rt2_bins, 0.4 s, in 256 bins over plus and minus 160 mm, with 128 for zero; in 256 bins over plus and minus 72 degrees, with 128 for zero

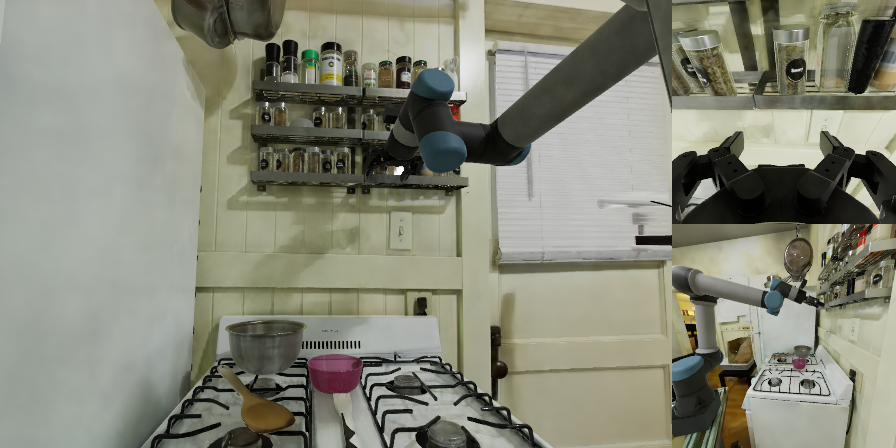R 703 44 483, 90 -16 -41, -20 -98 -5, 85. Camera -61 502 277, 92 -38 9, -38 -92 1

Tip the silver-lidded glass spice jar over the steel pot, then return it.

0 144 158 148 122 108 134 0
